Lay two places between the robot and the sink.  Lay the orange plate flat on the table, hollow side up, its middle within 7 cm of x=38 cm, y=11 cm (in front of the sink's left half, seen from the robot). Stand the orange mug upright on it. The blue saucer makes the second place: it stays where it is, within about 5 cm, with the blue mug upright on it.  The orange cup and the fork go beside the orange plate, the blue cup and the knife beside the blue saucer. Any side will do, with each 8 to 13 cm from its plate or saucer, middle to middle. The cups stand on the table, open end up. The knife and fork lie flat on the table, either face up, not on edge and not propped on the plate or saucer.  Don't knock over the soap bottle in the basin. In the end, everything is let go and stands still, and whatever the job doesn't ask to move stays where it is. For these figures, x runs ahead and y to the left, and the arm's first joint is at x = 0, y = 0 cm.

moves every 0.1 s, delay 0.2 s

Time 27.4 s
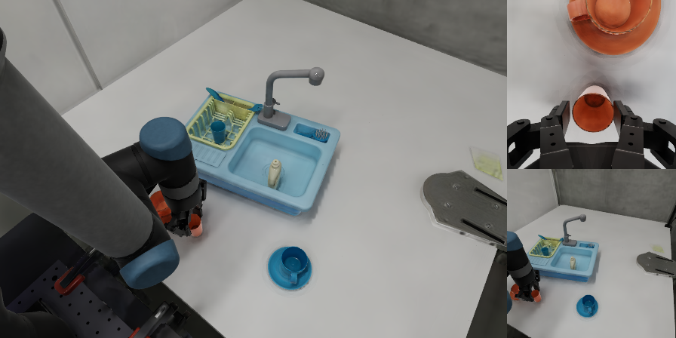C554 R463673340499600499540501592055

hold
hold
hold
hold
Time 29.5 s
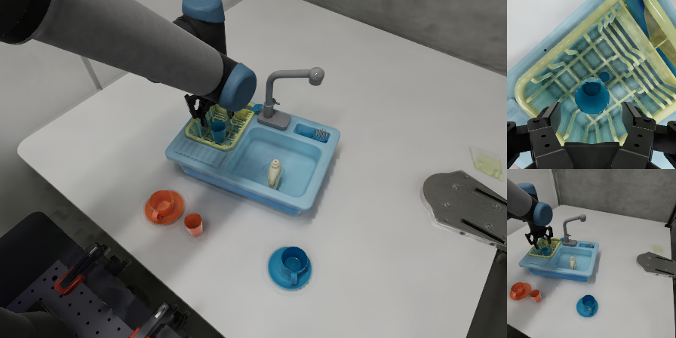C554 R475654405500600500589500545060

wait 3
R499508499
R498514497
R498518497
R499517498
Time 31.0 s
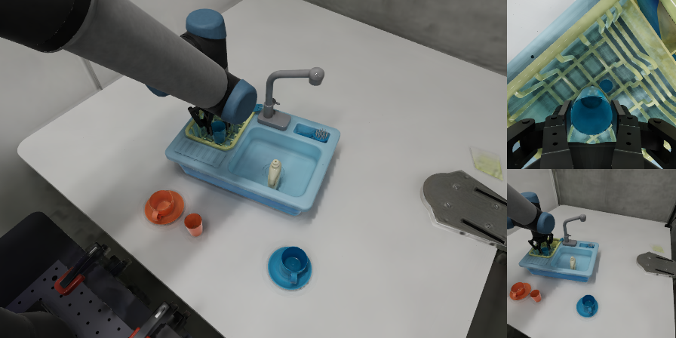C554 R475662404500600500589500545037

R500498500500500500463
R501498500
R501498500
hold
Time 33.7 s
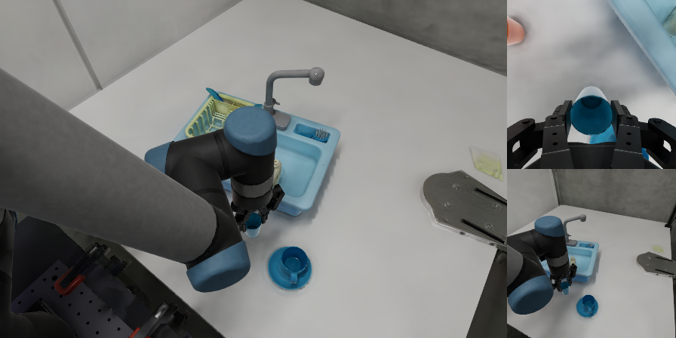C554 R499664334500600500589500545037

R499502499
R499502500
hold
hold
hold
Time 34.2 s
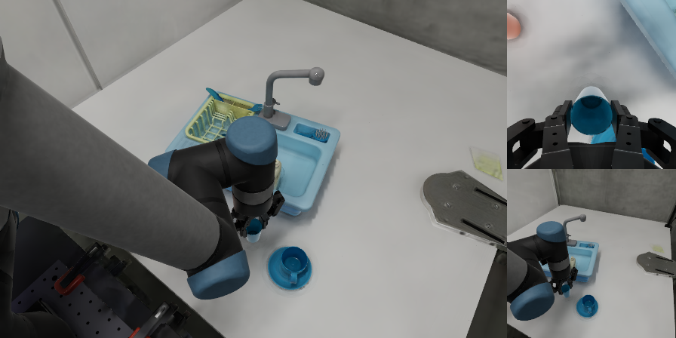C554 R499666333500600500589500545037

hold
R500508500
R500516500
R500518500
R499515500
R499511500
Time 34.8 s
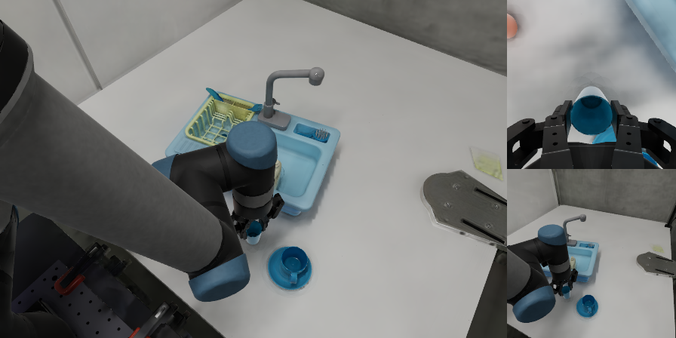C554 R499670333500600500589500545037

R499510500
R500506500
R500503500
R500500500500500500523
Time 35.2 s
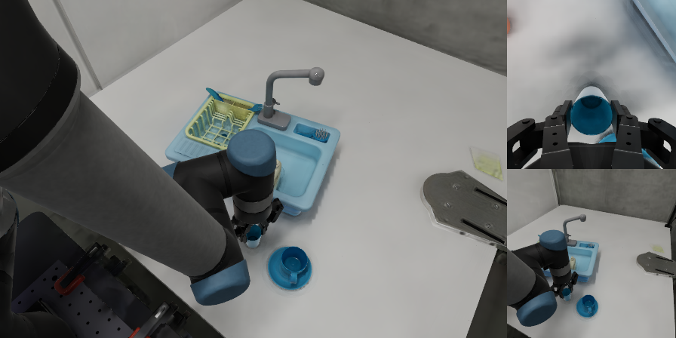C554 R498673333500600500589500545037

R500499500500500500523
R500499500500500500523
R500499500500500500517
R500499500500500500505
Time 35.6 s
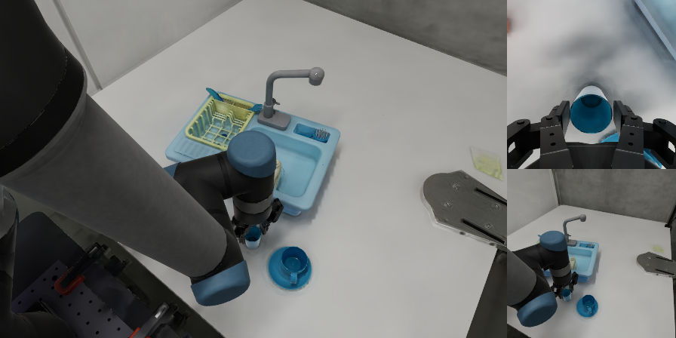C554 R498673333500600500589500545056

hold
hold
R500486500
R500473500
R487459511498496498500
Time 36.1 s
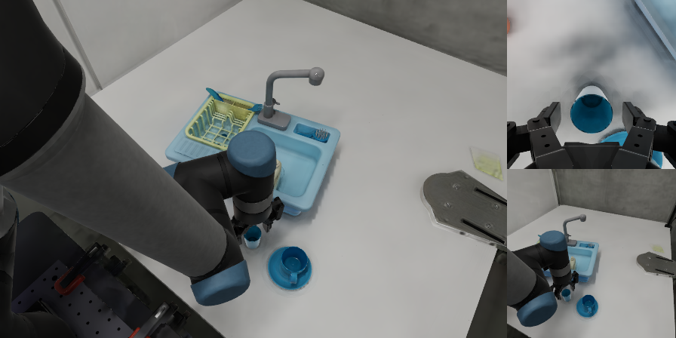C554 R498672333500600500589500545060

R474456523497492496500
R461462541495488494500
R457471550494486494500
R469480563493485494482
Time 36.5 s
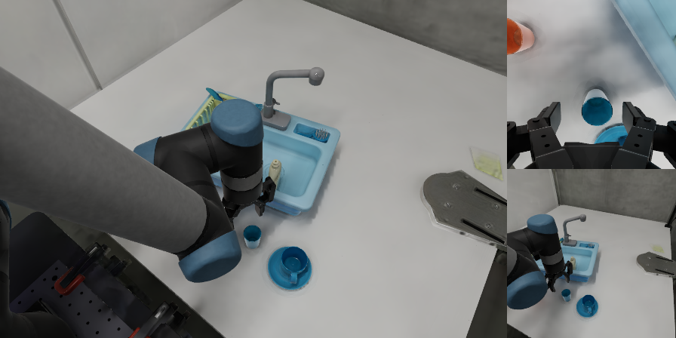C554 R491657340504600497586498552060

R483481570493484493482
R502485576494484493482
R508488576493484493500
R517491575493485494500
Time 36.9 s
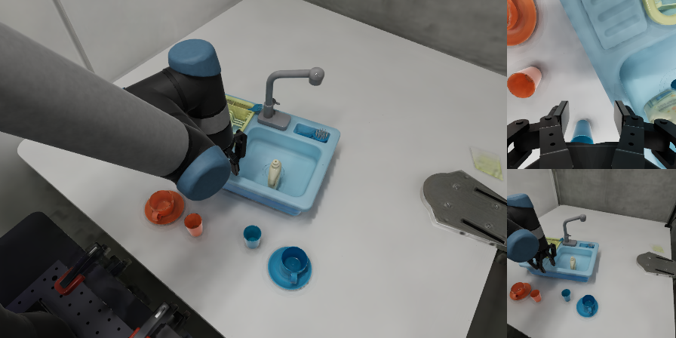C554 R483650368515598490572497570042

R518491575493486494500
R520492575494486494500
R520492575494486494500
R519494571494486495500
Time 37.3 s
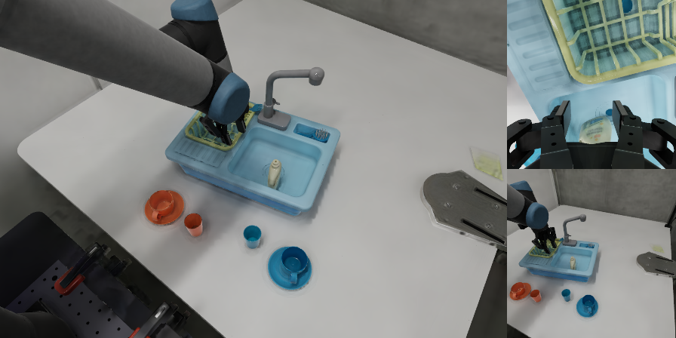C554 R489646392523596486559497580042

R518494567494487495500
R513496550496490496500
R510498535497493497500
R504501515498497499500
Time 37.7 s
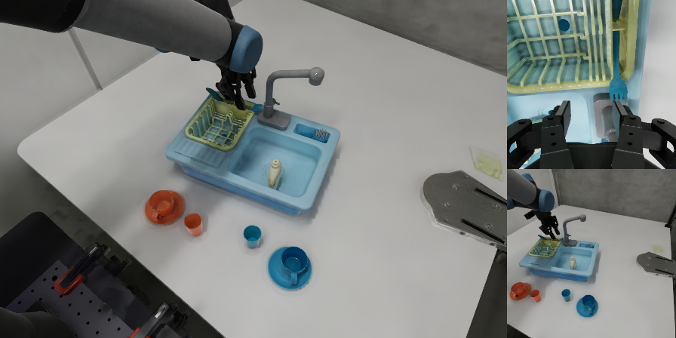C554 R496643416532593484546499589042

R501502507
R499503500
R499502500
R500502500
